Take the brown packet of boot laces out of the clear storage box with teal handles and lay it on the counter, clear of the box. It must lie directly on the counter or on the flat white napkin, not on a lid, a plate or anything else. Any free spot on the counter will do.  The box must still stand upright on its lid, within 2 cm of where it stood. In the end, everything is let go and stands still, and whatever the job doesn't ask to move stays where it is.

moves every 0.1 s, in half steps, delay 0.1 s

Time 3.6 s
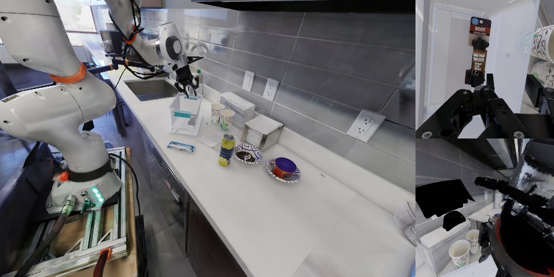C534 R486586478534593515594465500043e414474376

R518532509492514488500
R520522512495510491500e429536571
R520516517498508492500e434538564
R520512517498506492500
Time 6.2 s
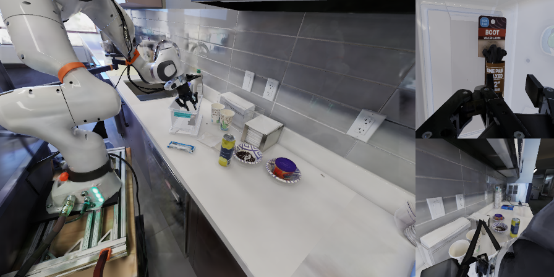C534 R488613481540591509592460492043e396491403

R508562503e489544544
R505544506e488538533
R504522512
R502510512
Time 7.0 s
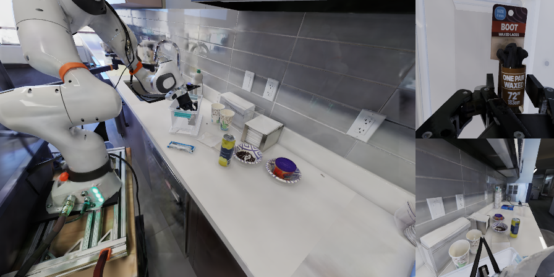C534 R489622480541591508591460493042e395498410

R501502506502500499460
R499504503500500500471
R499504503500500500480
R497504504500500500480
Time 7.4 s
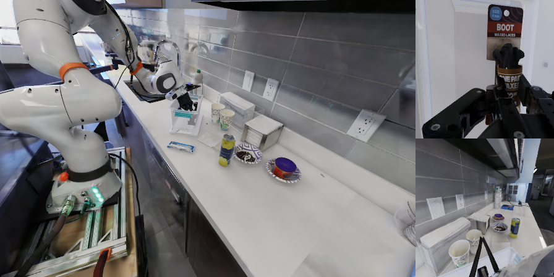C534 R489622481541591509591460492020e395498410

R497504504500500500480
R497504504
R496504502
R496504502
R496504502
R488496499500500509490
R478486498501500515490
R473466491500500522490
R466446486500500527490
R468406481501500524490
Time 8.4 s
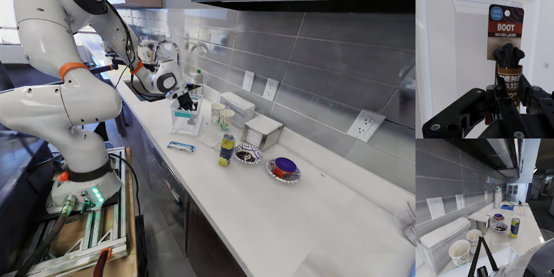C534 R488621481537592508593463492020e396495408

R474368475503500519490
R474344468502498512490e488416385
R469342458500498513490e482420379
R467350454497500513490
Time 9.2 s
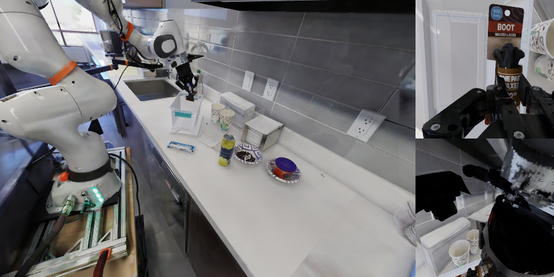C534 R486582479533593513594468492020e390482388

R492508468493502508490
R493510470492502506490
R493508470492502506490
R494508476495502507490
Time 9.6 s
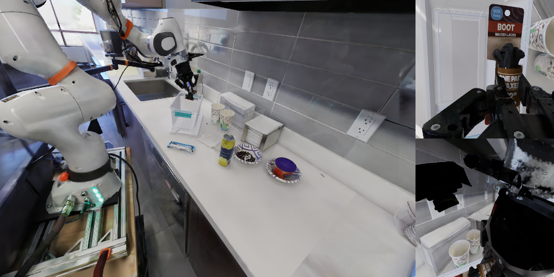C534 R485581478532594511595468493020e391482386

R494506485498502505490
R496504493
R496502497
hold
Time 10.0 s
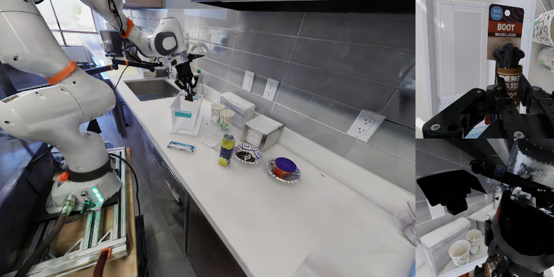C534 R485582475529595510596471492020e393480384

hold
hold
hold
R504498500
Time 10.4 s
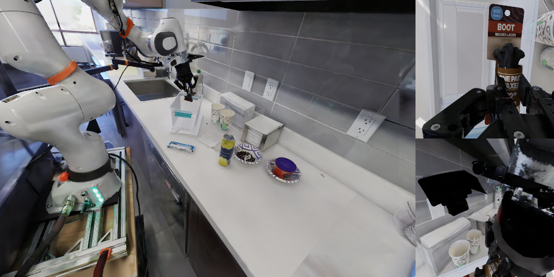C534 R484582475529595510596472492020e393480383

R504498500
R504498500
R504498500
R504498500
R510498472499494498490
R517498442500490500490
R515500443500488500490
R514504432501482502490
R512508428502478504490
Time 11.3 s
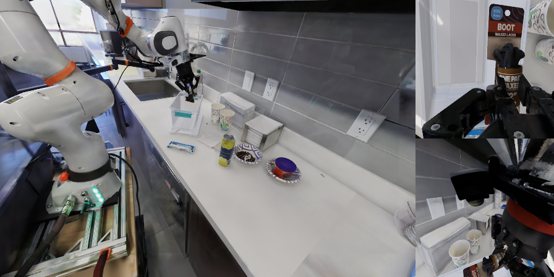C534 R487581467530595509595471495020e391478380

R513510417502476504490
R506512438503482505490
R507512435503482505490
R507510431504480503490
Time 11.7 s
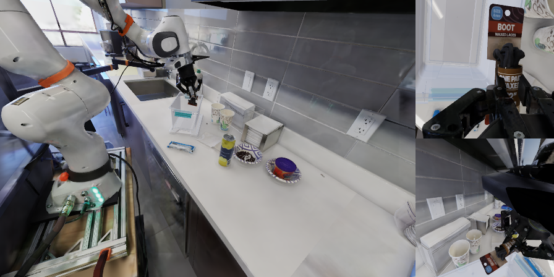C534 R490581456528596511596472503020e391477374

R511508418504478503490
R507508435504482503490
R507506431503482501490
R507506427503480501490
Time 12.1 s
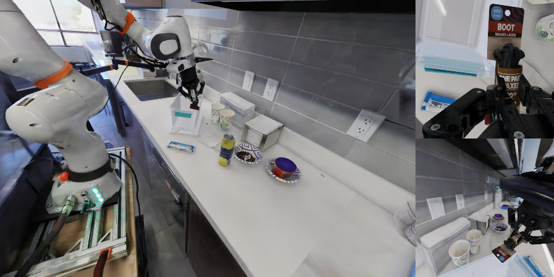C534 R493581445525596513596473511020e389476369

R509506414503478501490
R505508432503482501490
R504508430501482502490
R505510427502480504490
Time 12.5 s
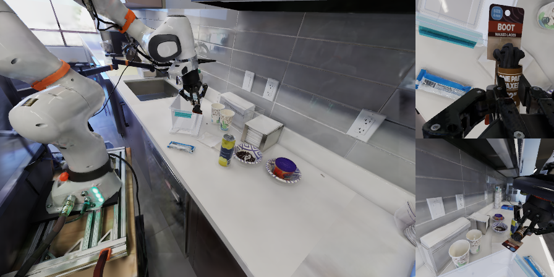C534 R496581435524596515595474518020e387476365

R508510415502476504490
R503510431502482504490
R500516430501480506490
R496520428501480506490
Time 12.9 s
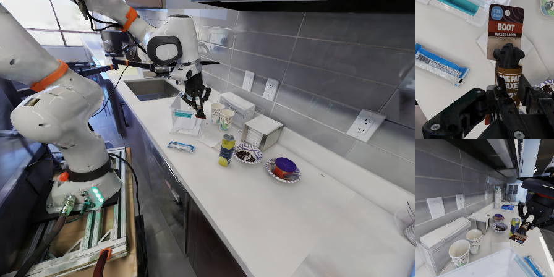C534 R499581422523596517593473526020e386476362

R500522417501476506490
R496520437501482506490
R495526435501480506490
R497532434502478508490
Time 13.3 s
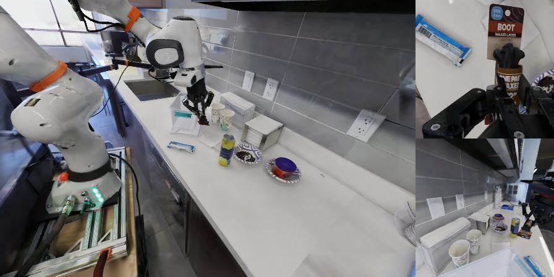C534 R502582411521596518591474534020e386475359

R500538421502476508490
R497534438504482507490
R500540439504480507490
R504548437501480506490
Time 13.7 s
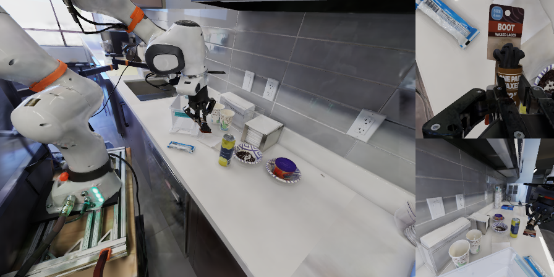C534 R503586401518597519588476541020e388475358

R508558428501478506490
R509550444501482506490
R512556440503482505490
R515560438502480504490
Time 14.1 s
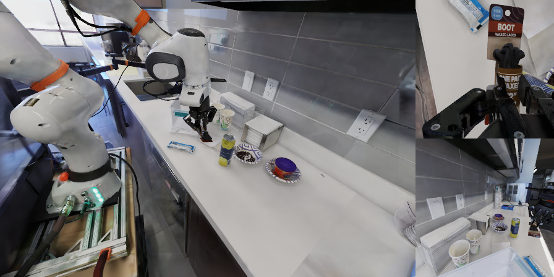C534 R504591392514597521584478549020e392473357

R517568428500478504490
R513560443499484503490
R514562441499484503490
R514564436499484503490
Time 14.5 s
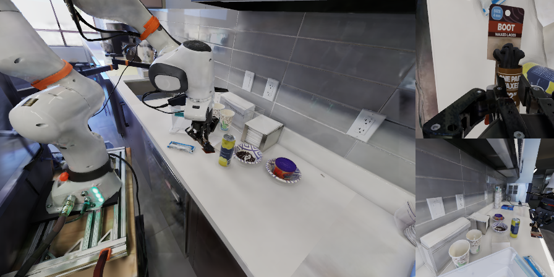C534 R506596383512597522581478554020e398472356

R517570424499482503490
R513558439499486503490
R513566439499490503490
R517570442501494502490
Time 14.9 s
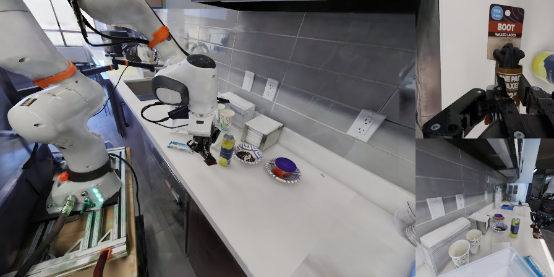C534 R508603374510597522578479559020e406471355

R520576434
R516564449
R515574459
R515582468
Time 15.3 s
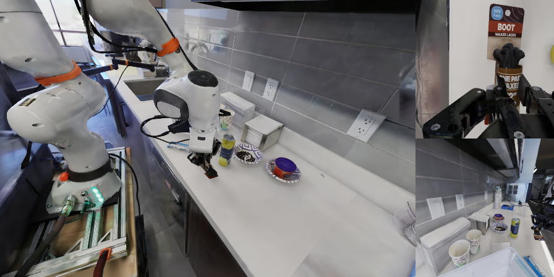C534 R509611366510597522577479560020e416471354

R512580476
R509578482
R508562489
R506548495
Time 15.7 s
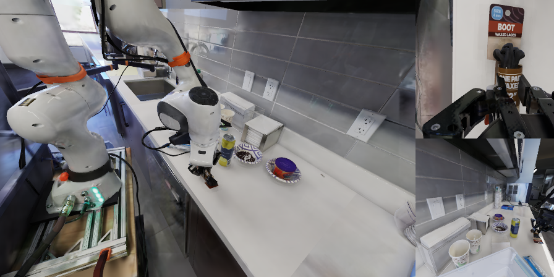C534 R510621362509597522577479560020e426472354

R505532497501496502522
R504522500500496500522
R503516501500498500522
R500514500500498500513
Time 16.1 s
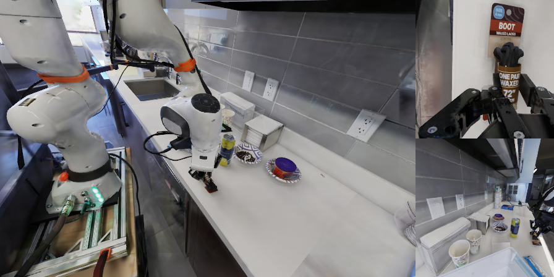C534 R511623362509597522577479561039e430473354

R500516500
R498516501
R498514501
R500512500
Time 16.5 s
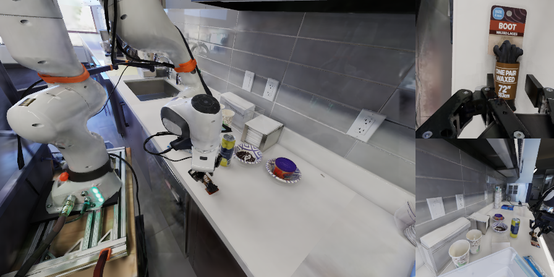C534 R511623362508597522577479561042e431473354

R501506502
hold
hold
hold
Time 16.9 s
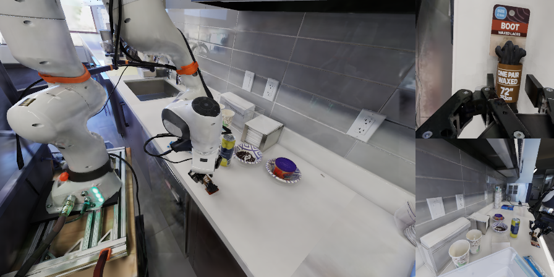C534 R511625362508597522576480561042e433473354

R500480500
R499462498
R495418494500500500540
R489378488501500502540
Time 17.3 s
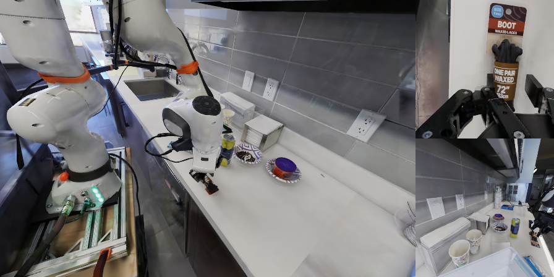C534 R512623362509597522576479562045e429473354

R482342482501502502540
R475322474501504502533
R470364477498504501523
R468414481496504502513e393504502
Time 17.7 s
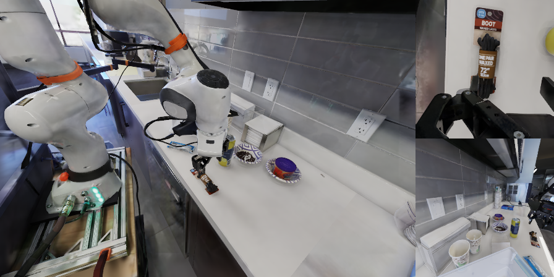C534 R514604361510596525575477562080e415471354

R468464485494504505500e440504497
R467494488495502507500
R470504491496502509500
R473504491497502508500
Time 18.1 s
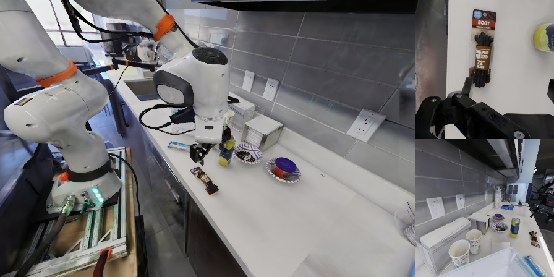C534 R513597360511597524575477562088e405471354

R478500493498502505500
R487496496
R492494497
R496494500
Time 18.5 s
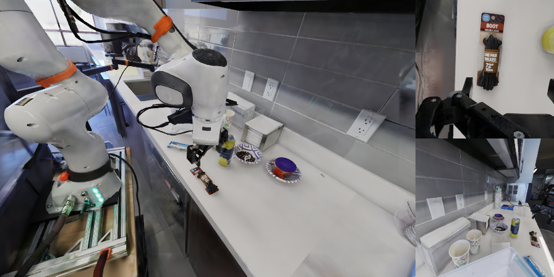C534 R510597359508597523576479561088e404471354

hold
hold
hold
hold
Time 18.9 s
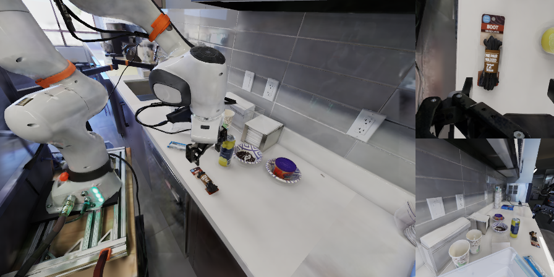C534 R510596359509597523576479561088e403471354

hold
hold
hold
hold
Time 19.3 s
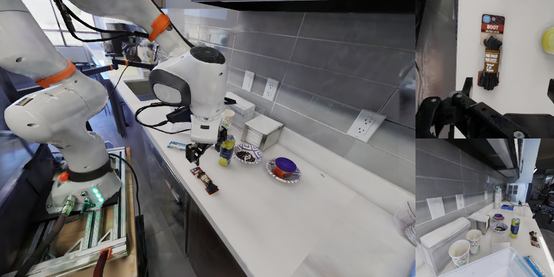C534 R510596359509597523576479561088e403471354

hold
hold
hold
hold
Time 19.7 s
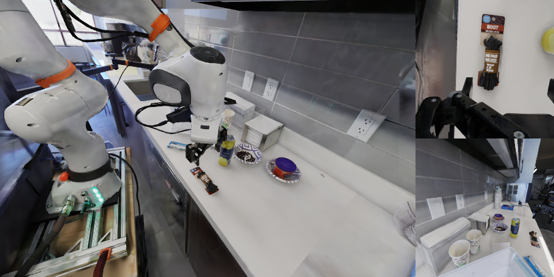C534 R510596359509597523576479561088e403471354

hold
hold
hold
hold
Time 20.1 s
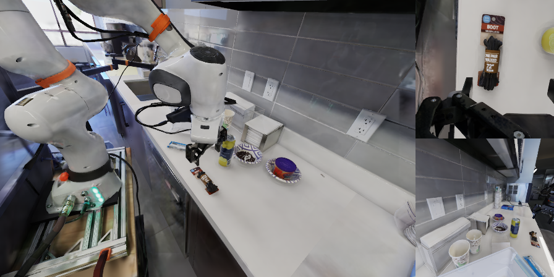C534 R510596359509597523576479561088e403471354

done
